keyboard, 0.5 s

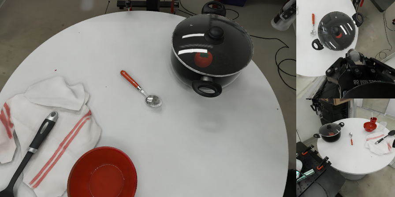R 346 315 396, -18 97 15, 69 2 72, 39. Camera 549, 0 89 45, 100 0 0

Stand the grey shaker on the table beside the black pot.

> a2 f107 w10 q23 x39
